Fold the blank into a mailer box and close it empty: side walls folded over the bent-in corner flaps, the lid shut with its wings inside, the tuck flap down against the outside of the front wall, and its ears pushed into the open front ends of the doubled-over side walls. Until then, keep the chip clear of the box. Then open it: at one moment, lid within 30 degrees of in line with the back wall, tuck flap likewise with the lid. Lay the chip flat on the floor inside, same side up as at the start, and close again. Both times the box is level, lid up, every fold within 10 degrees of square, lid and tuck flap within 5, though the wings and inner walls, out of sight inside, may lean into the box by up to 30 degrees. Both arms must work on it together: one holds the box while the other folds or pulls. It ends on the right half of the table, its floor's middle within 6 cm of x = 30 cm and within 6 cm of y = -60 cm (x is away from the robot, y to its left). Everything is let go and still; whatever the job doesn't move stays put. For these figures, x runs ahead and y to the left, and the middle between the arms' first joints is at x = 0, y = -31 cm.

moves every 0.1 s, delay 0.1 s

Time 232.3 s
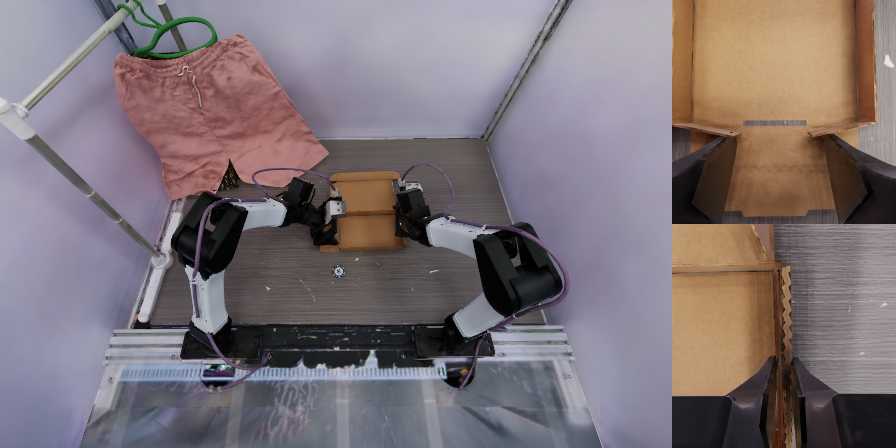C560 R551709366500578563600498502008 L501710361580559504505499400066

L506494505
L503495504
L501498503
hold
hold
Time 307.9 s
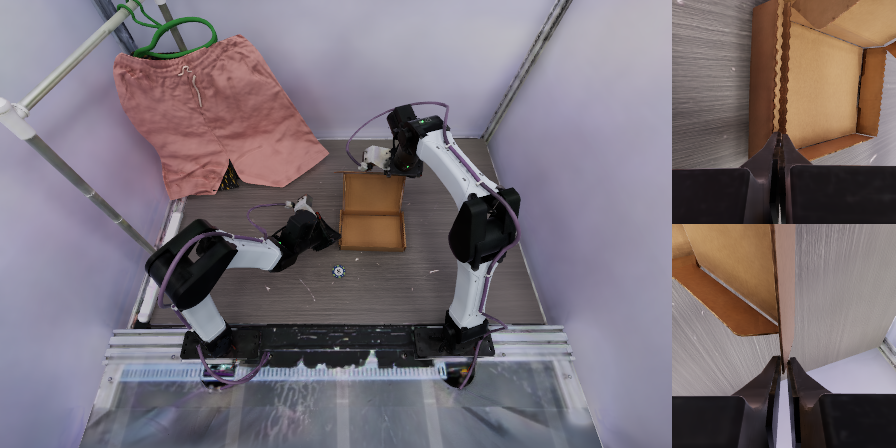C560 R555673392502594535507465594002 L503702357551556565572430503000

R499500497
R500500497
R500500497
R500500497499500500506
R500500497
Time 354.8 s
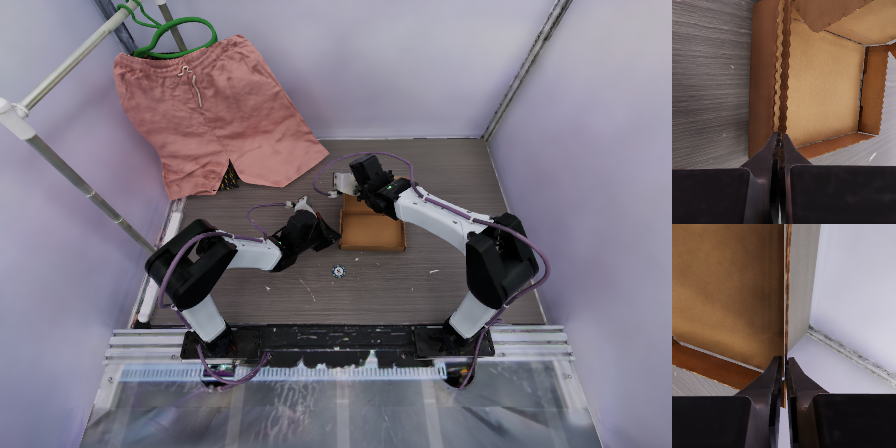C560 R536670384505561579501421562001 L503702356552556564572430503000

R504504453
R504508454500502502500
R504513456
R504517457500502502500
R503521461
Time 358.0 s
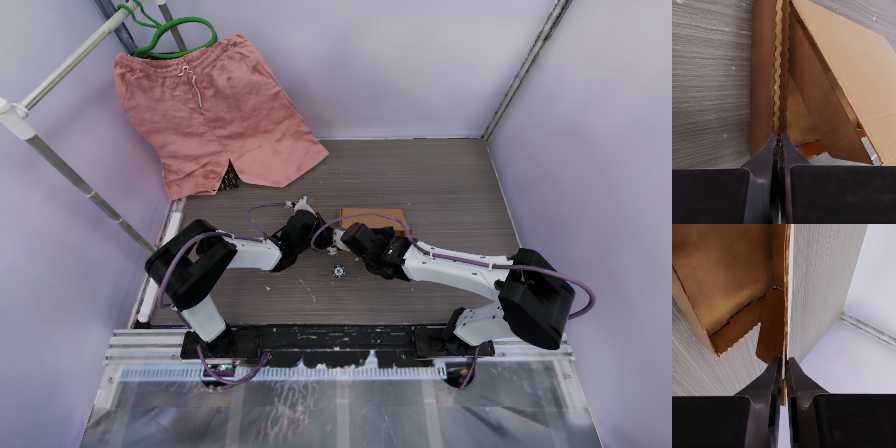C560 R535683352504562579501421562002 L502702356550557565573432503000

R497512492501497502500 L482476498498504499500
R498519489501498502500 L476469506500504496500
R494521490501498502500 L477457516505503491500
R492515494502499503500 L491458515507504489500
R492515496502500503500 L503464511508504489500
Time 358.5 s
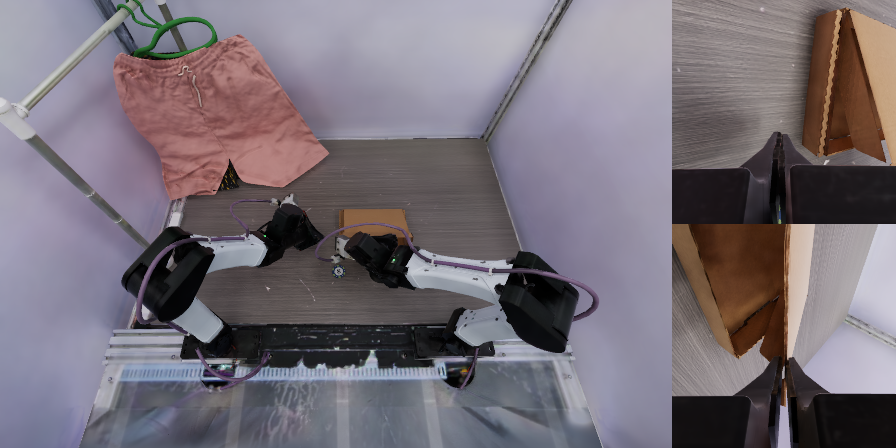C560 R537689348502562578499422562002 L487701357543566562579439511000

R492517496502500502500 L514469507508504489500
R493521496 L517470506508504488500
R493524496 L517468508508503488500
R493523498 L518467509509503488500
R493520499 L518466510509503488500
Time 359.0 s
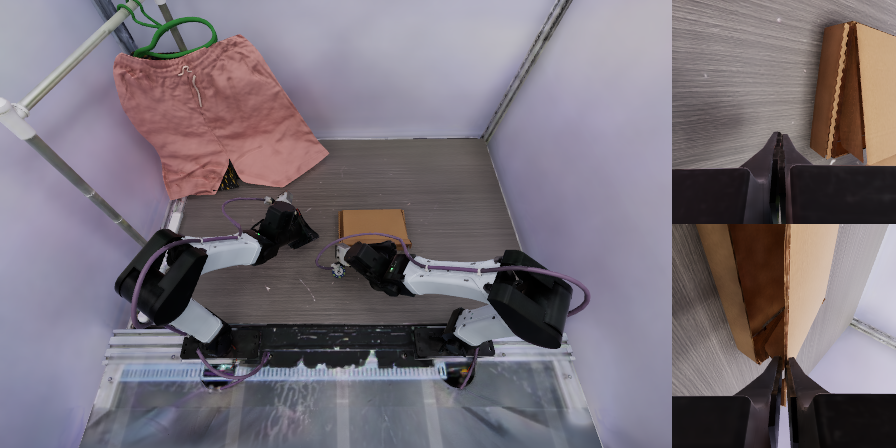C560 R537695346502562579499421562002 L485702357542567561579440511000

R494515500 L518466510509503488500
R494512501 L518467510509503488500
R494511501 L515471511508502489500
R495512500 L512478510507501492500
R496513500500501500500 L509485509505500494500
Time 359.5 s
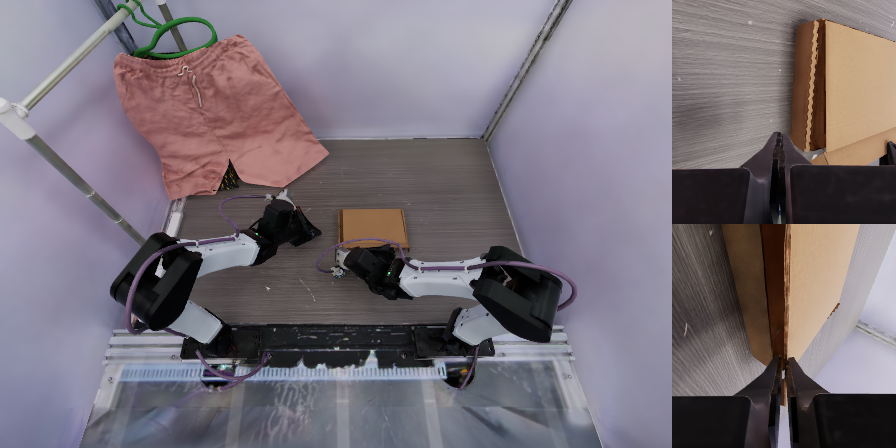C560 R536699346502561579499421561002 L489696357549561562575434506000

R496513499 L505490507504499497500
R497510500 L503493505503499498500
R497508499 L502496503
R497506499 L501498502
R497505499
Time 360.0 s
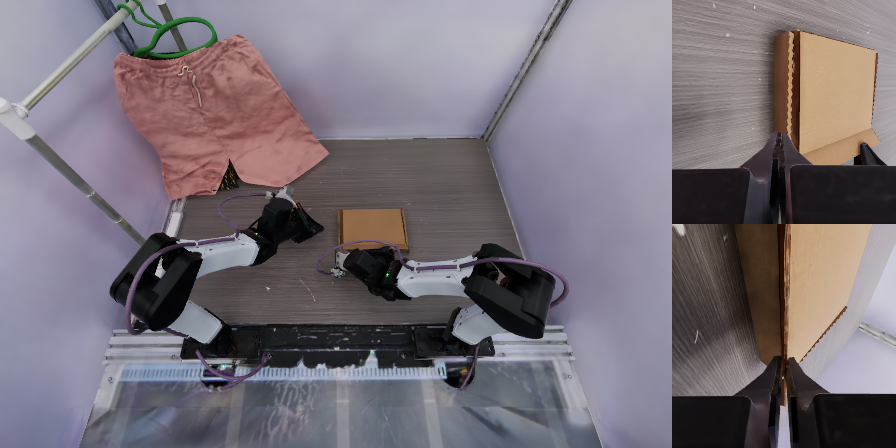C560 R536701345502562579499421562002 L490694359551557564572431504000

R497505500
R497505500
R497504500
R498503500
hold
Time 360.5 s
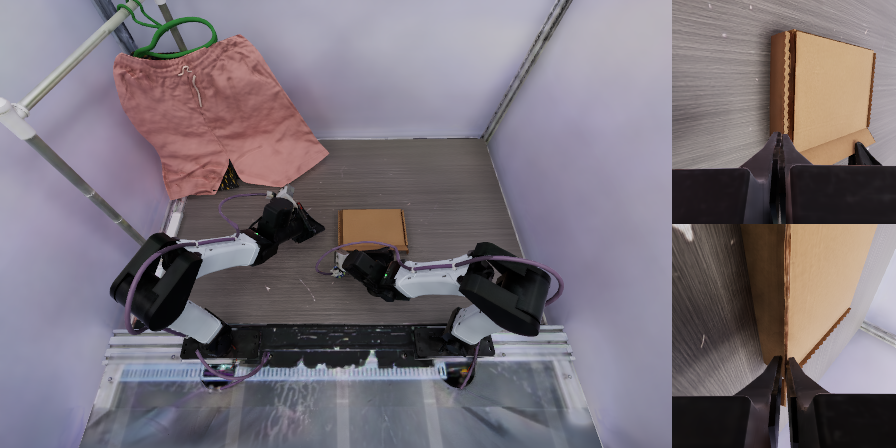C560 R536703345503562579499421562002 L490693359552556564572430503000

L499501500
L499502500
L499502500
L499502500
L499502500
L499502499
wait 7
R500500500499499499515
R500500500499499499515
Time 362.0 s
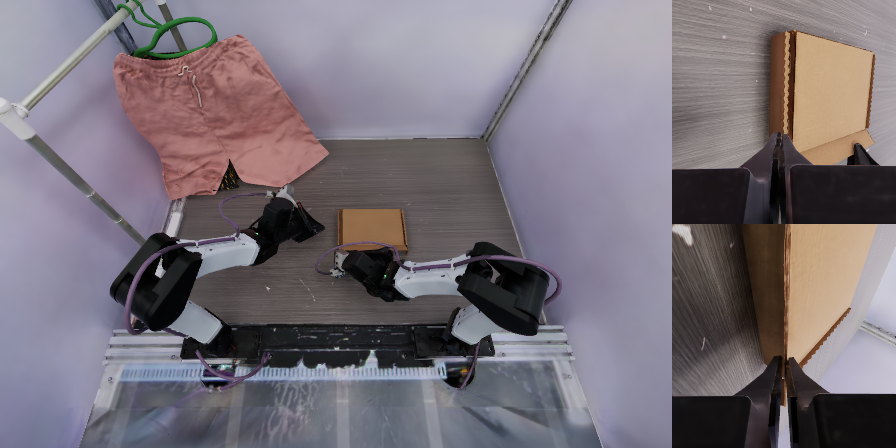C560 R536703345503561579500421561003 L490693359551556565572431504000

R500500500500499499512
hold
hold
hold
R502501499499500499500
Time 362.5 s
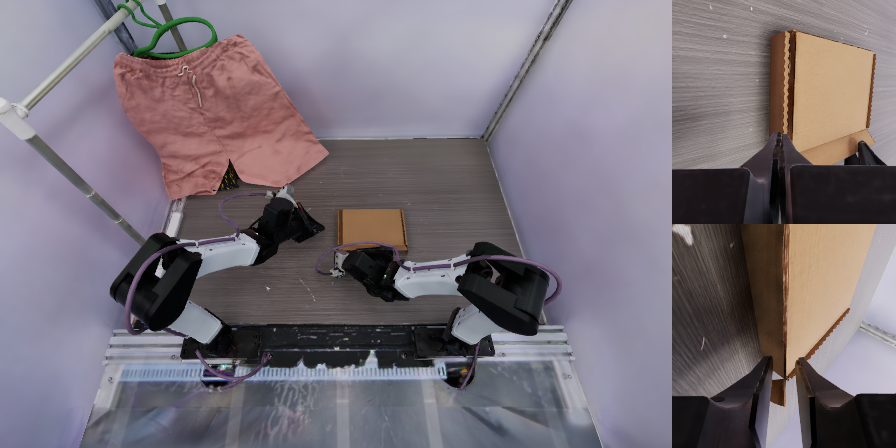C560 R536702345503561579499421561016 L490694359551557565572431504000

R503501498
R505497491499502499500
R507492484498502498500
R505487478499502499500
R504481478500503501500
R505482487500510509520
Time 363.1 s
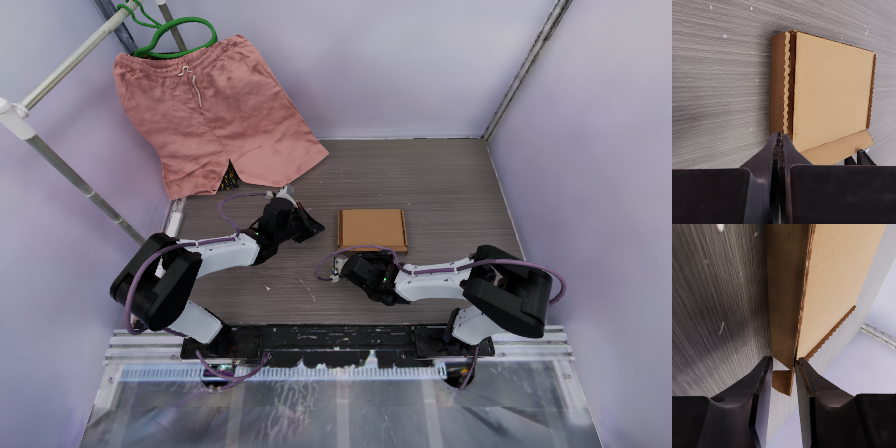C560 R535702340501563578497423563016 L490694359551557565572431504000

R507485495500516514520
R508486502499520518514
R508487504499522520500
R509487505498522521500
R508488504498522522500
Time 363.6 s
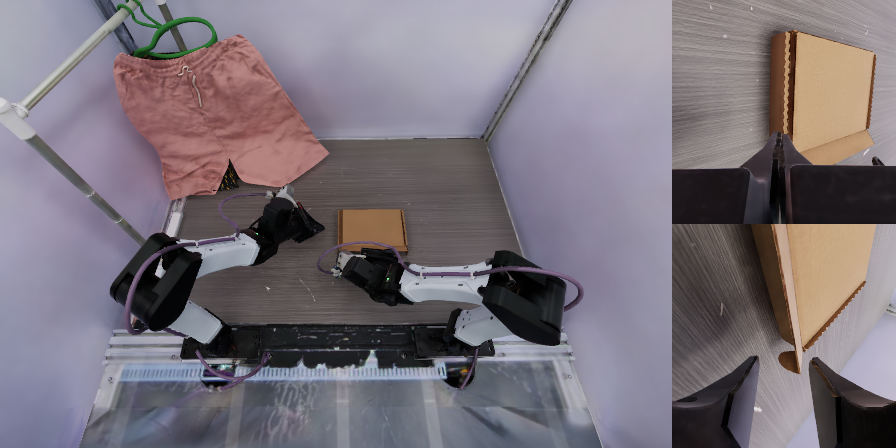C560 R538699339505565576521425562035 L490694359551557565572431504000

R507489503497521522500 L497502500499500502500
R506489503497521522500 L495504501499499503500
R506490503497521522500 L496505497500498510536
R505490503497521523500 L497504494502496516536
R506490503497521523500 L502501490504497520528
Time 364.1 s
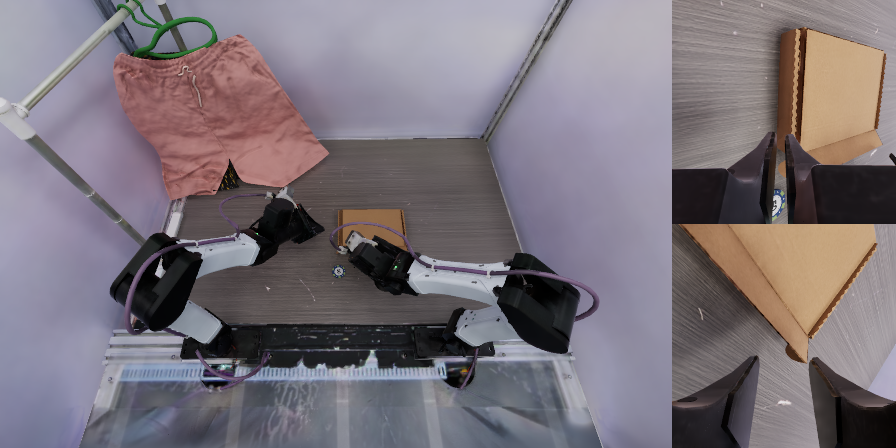C560 R542698340508568573551434556035 L489697357546562564577436506035

R505489503497521523500 L505494490506498520500
R505488503497520523500 L504490493508497520500
R504488503497520523500 L501491494508496520500
R505489502497520523500 L501492493507496521500
R504489502497520522500 L501493493507496521500
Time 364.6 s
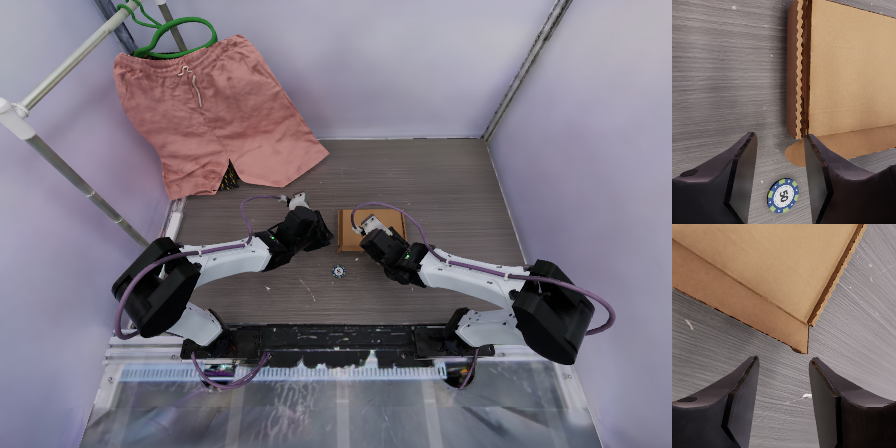C560 R546697341509573568576451542035 L494696351532566567590456501036

R504489502497520522500 L501494493507495521500
R504488503497520523500 L500497492506495522500
R504488503497520523500 L498502491505495523500
R504487503498520523500 L497504490505495524500
R503487503498520523500 L496503490505495524500
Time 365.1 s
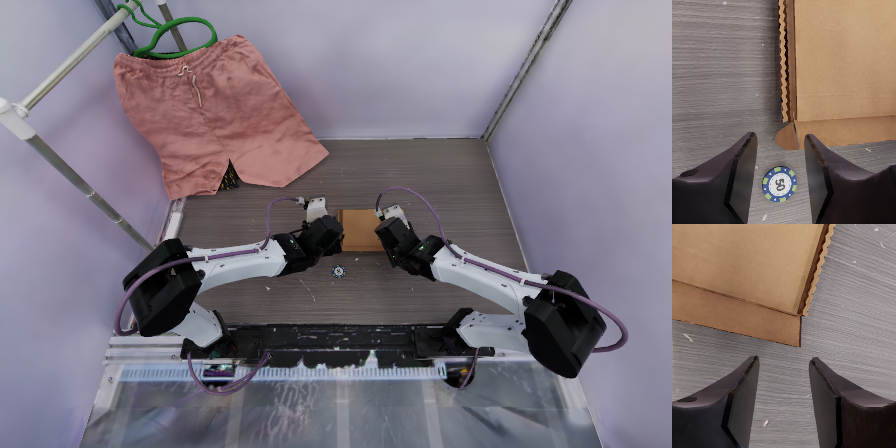C560 R549696341508577564593472523035 L498694346518567572597477497036

R503488503498519522500 L497502490506495523500
R501489502498514518500 L494501494505495517500
R500489502499512515500 L494501496504495514500
R500490501499509512500 L494501498504495511500
R501489502499509511500 L499499499504495510500
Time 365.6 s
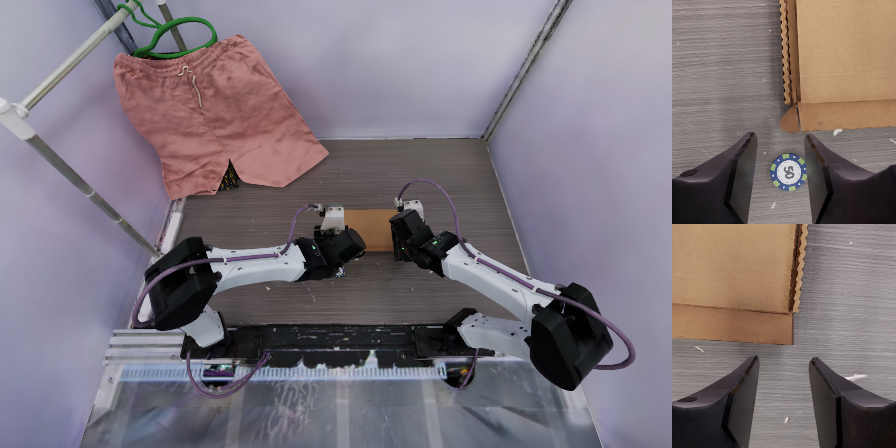C560 R551696341505579561599489507035 L500694343505566575600496497036

R503489502499509510500 L502499497503496509500
R502489502500508509500 L501499498503496508500
R501489503501506507500 L501500499502497504500
R501489503502503504500 L501500501502497502500
R501490503501502503500 L500500502502497501500
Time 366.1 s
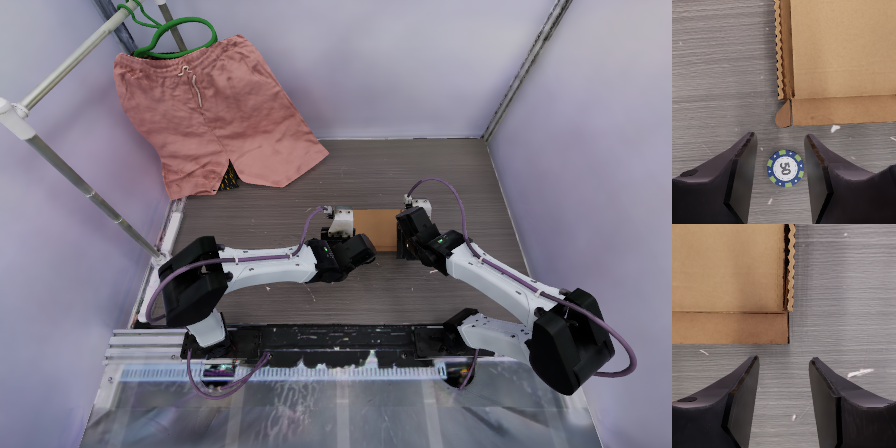C560 R552695342504580560600495500035 L502694341502565576600502496036

R500490503501502503500 L500500502502497501500
R500490503501502502500 L499500502502497501500
R500490503501502502500 L499500502502497501500
R500490503501502502500 L499500502502497501500
R500491503501502503500 L499500502
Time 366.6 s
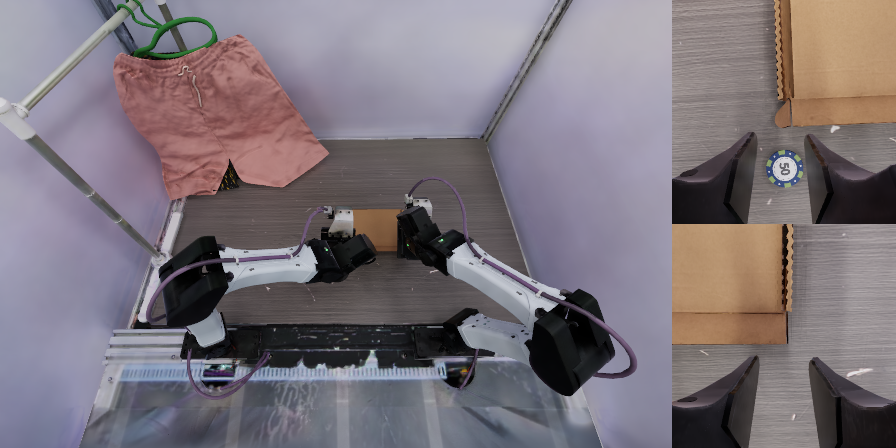C560 R552695342504580560600495499035 L502694341501564577600502497036

R499493502
R499497500
hold
hold
hold
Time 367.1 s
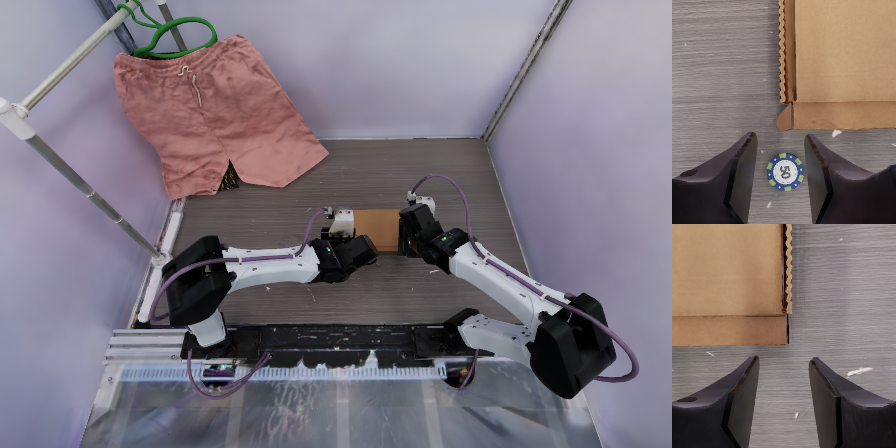C560 R552693342503580560600498498035 L502694342499563578600503499036

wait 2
R499502512502496505495 L501503509500502499495
R497504523503494511495 L500505518500502499495
R502507531504494515490 L498507526500502499490
R503513532504494515490 L495511530499502499490
R506518529502494513490 L492514530498502499490
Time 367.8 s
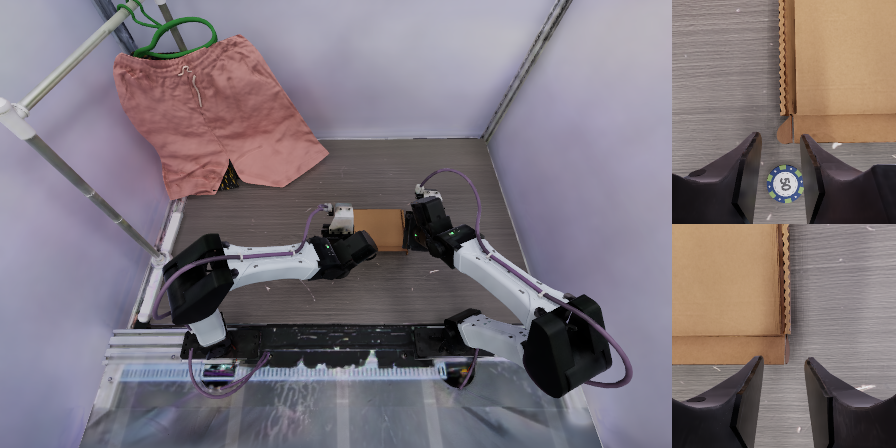C560 R555692350495578562599510496024 L501694347498562579600503500025

R508522526502495512490 L492515528498502499490
R505525517501496508490 L495514517498502499490
R502527510502496504491 L497512508498503500491
R496528504502496501493 L500515502498503499493
R496528502502496500495 L500518501498503499495
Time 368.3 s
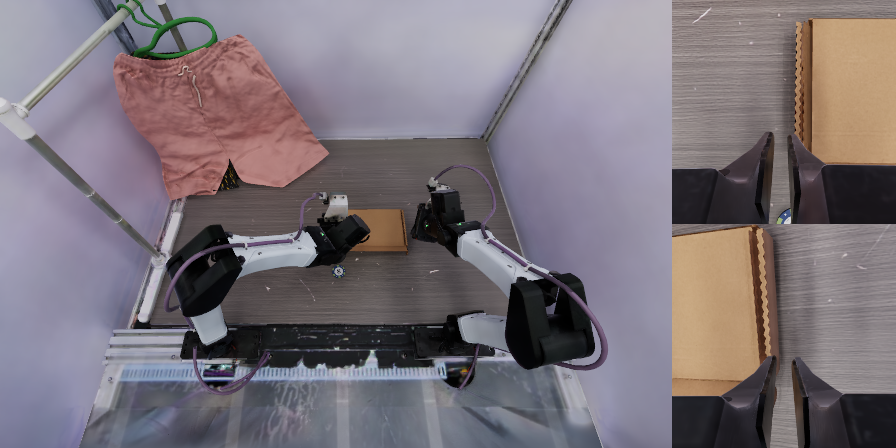C560 R558699357488577562598519495007 L499696355497561579600502502008

R497529501501497500495 L500523501497503499495
R498529500500497499500 L499526500497503500500
R498523499500497499500 L499521500497503499500
R496517497500497499500 L498520500497503499500
R496513495 L497519501497503499500
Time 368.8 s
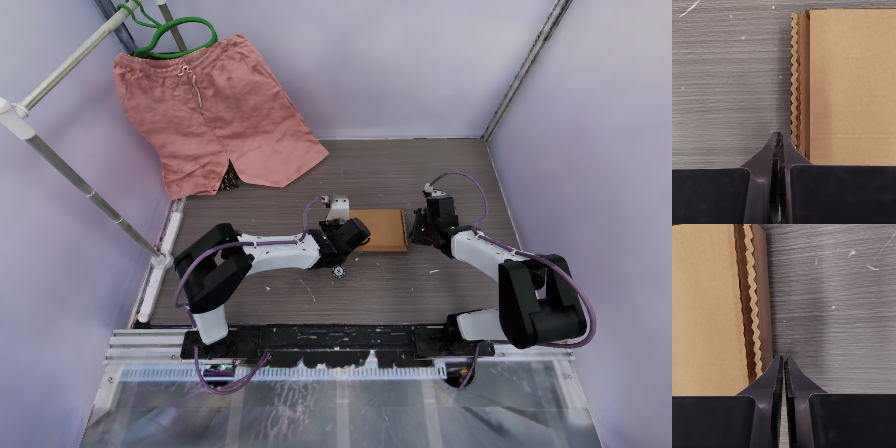C560 R558706358488578562598519495000 L500701355498562579600502501000

R496512494 L497518501498502500500
R494513492499497499500 L495517500497502500500
R493513492498497499500 L495513499497502501500
R494513492498498499500 L496510498497502500500
R496513493 L498510498497502500500
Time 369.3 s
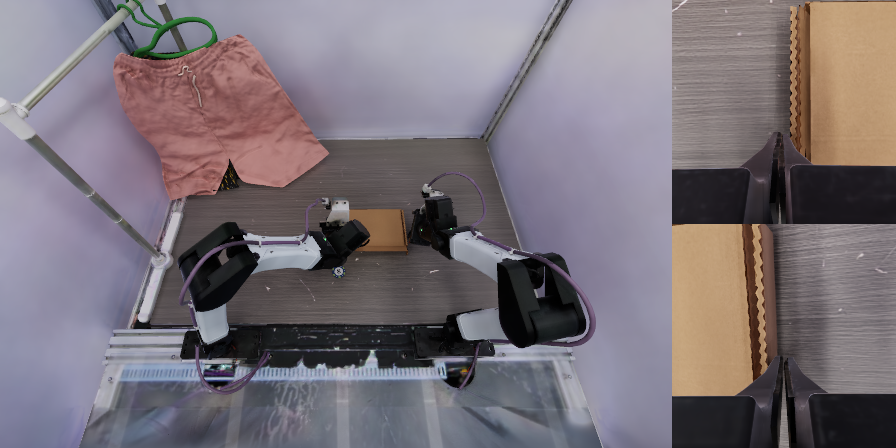C560 R557706358487578562598520497000 L500703356498562579600502501000

R498512494 L500510498497502500500
R498511494 L502510498497502500500
R498511494 L504508499498502500500
R498510494 L506506500
R499510494 L506503501
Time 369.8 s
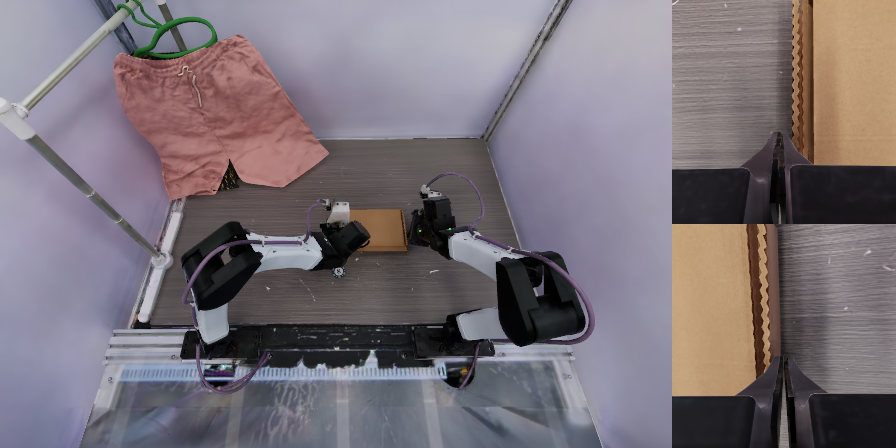C560 R556707357486578561598520497000 L499705355497563578600504501000

R500507496 L506501501
R501503499 L504500500
L503501500
L503501499
L503501499
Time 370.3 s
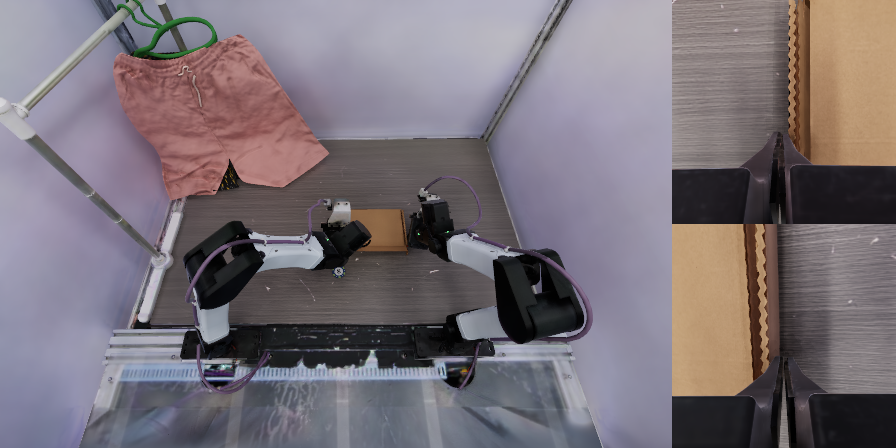C560 R556709356486578561598519497000 L500705356497562578600504501000

L503501499
L503501500
L503501500
L502500500
hold
hold
